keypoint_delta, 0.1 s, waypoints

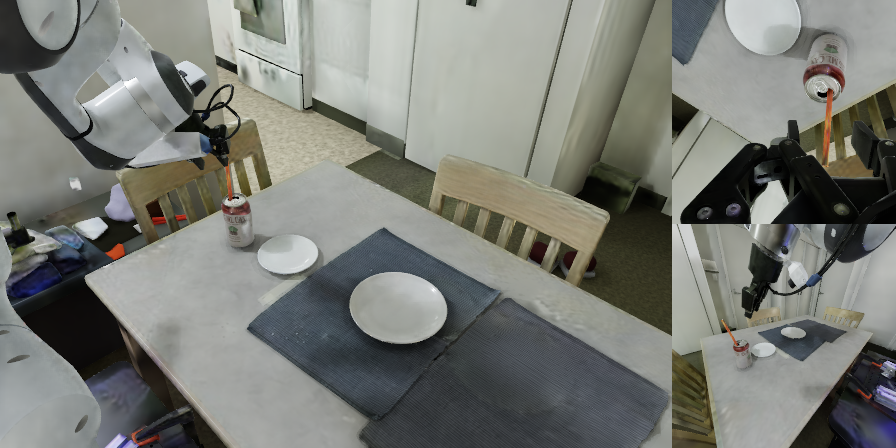R -246 522 897, 25 87 42, -97 22 12, 45. Camera 783, 0 60 80, 100 0 0

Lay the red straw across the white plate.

R484513532500497510491499505
